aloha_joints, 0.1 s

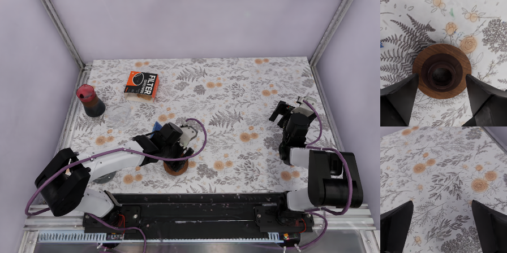R joints -5 82 20 48 12 12, 376 -364 110, 93 -29 -22, -32 -94 -15, 87. L joints -48 82 43 -19 0 -1, 210 77 53, 37 -40 -84, -73 -68 0, 69. Camera -181 9 953, 51 2 -86, 0 -100 -2
[-0.837, 1.423, 0.748, -0.335, -0.001, -0.017, 0.80, -0.086, 1.429, 0.354, 0.839, 0.216, 0.203, 1.00]

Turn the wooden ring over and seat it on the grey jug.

[-0.835, 1.457, 0.715, -0.288, -0.005, -0.017, 0.79, -0.086, 1.429, 0.354, 0.839, 0.216, 0.203, 1.00]
